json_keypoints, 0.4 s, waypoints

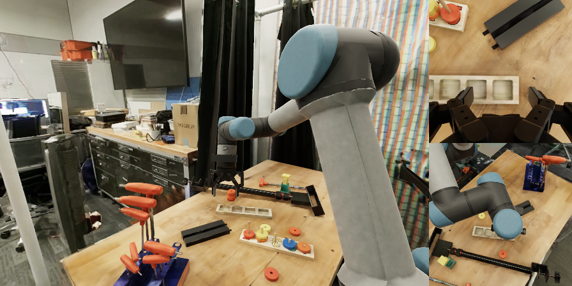R 580 -93 72, -16 25 -96, 83 56 0, 77. Camera 84 462 465, 68 -69 -24, -71 -70 -2
{"arm": {"points": [599.6, -122.8, 186.6, 540.0, -120.1, 71.8, 620.8, -66.1, 72.2]}}

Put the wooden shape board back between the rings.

{"arm": {"points": [603.0, -122.3, 137.3, 543.8, -119.5, 22.3, 624.2, -65.8, 22.9]}}
